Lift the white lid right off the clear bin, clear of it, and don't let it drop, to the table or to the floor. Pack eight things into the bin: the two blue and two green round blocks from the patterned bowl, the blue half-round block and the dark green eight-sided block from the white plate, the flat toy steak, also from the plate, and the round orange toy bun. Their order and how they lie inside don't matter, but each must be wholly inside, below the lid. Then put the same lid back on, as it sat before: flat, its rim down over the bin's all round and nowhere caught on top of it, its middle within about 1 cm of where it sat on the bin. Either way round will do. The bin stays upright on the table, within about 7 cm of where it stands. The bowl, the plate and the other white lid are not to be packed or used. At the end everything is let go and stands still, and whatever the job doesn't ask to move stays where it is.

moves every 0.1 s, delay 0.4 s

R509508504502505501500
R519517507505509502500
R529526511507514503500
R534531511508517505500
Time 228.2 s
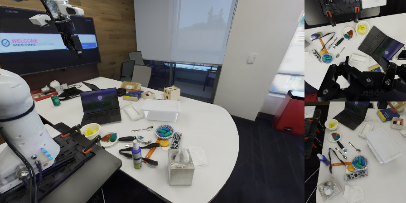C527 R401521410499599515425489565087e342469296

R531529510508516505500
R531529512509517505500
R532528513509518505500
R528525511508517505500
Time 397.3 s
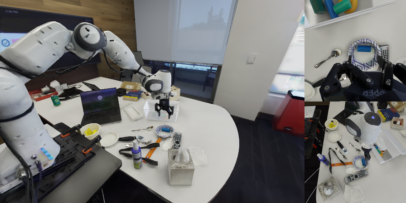C527 R516632438503600502590498456074e422503399

R508503491497500499500
R509501493497499498500
R509500494497499498500
R509499496497499498500
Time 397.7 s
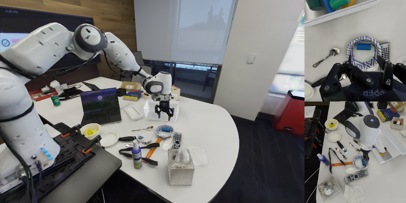C527 R516634436502600500589498454074e423504399

R509499496497499498500
R509499496498499498500
R508499497
R506500498
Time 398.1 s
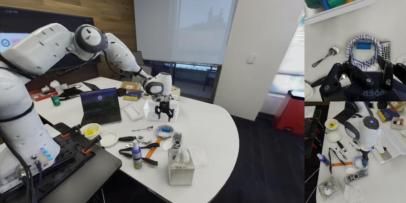C527 R516635435502600500589498454074e423504399

R504500499
hold
hold
hold
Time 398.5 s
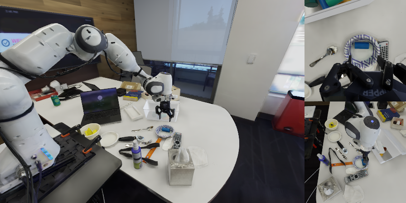C527 R518635434503600498589496455074e423505399

hold
hold
R500512501499500499500
R501525501498500497500
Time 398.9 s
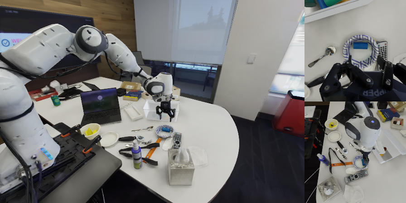C527 R518635434504600498589496455074e424506399

R502537502498499496500
R503543503498499496500
R502534505499499496500
R504530505500499497500
R504524506
R505520506
R505518506
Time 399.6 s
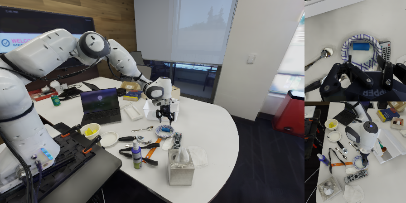C527 R518644432505600495589493455074e424511400

R505516505
R504515505
R503511505
R503510506
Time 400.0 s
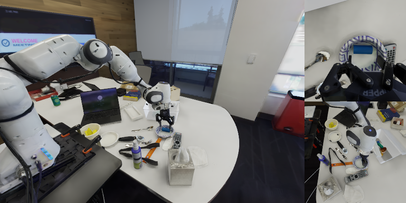C527 R518652432507600493590491456074e425518401

R503509506
R503510506503501499500
R502511505
R502508505
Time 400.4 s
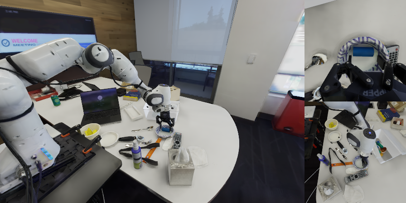C527 R519655432507600493590491456074e426521401

R502506505
R501503506
R501502506
R501501506
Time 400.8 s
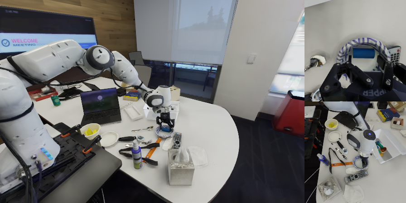C527 R519657432507600493589491456074e427523401

R501502505
R500502504
R500501502
hold
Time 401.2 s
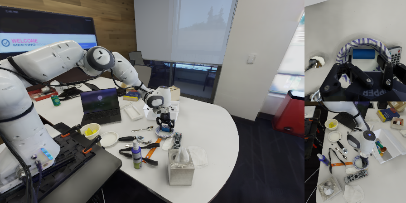C527 R520658433507600494589491456074e427524401

hold
hold
hold
R499500500500499500460
